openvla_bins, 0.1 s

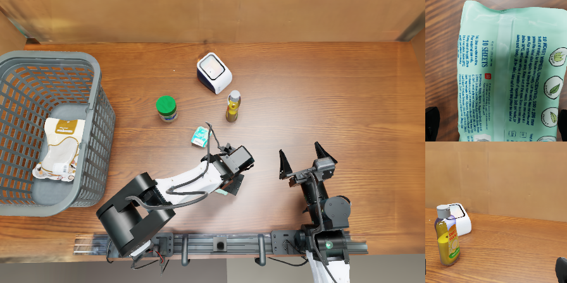R 239 23 730, -21 -92 32, 98 -20 7, 98. L 26 115 887, 2 13 99, 91 41 -7, 87. Camera 896, 0 -33 -95

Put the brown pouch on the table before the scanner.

128 128 128 128 128 128 255 124 118 112 130 129 126 230
